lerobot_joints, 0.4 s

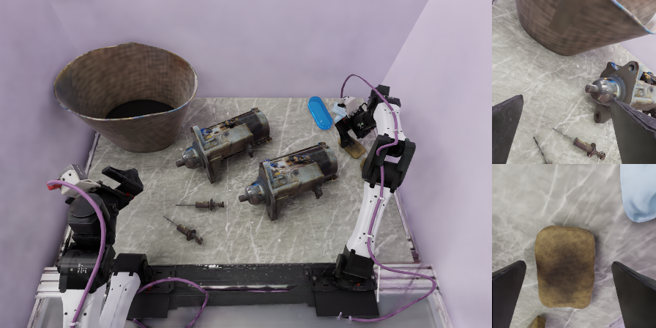R joints -16 142 127 -60 -20 -52, 510 -422 39, 33 26 -91, 63 -78 1, 88. L joints -2 19 44 -40 -15 -36, 196 320 277, 94 22 -24, 32 -80 51, 88. Camera -165 20 960, 52 -3 -86, -1 -100 3
{"right_j1.pos": -16.3, "right_j2.pos": 142.3, "right_j3.pos": 126.8, "right_j4.pos": -59.8, "right_j5.pos": -19.9, "right_j6.pos": -52.3, "right_grip.pos": 100, "left_j1.pos": -2.2, "left_j2.pos": 19.1, "left_j3.pos": 43.9, "left_j4.pos": -40.0, "left_j5.pos": -15.0, "left_j6.pos": -35.7, "left_grip.pos": 100}

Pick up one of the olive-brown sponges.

{"right_j1.pos": -15.8, "right_j2.pos": 144.8, "right_j3.pos": 128.5, "right_j4.pos": -59.9, "right_j5.pos": -19.3, "right_j6.pos": -51.3, "right_grip.pos": 100, "left_j1.pos": -2.2, "left_j2.pos": 19.1, "left_j3.pos": 43.9, "left_j4.pos": -40.0, "left_j5.pos": -15.0, "left_j6.pos": -35.7, "left_grip.pos": 100}
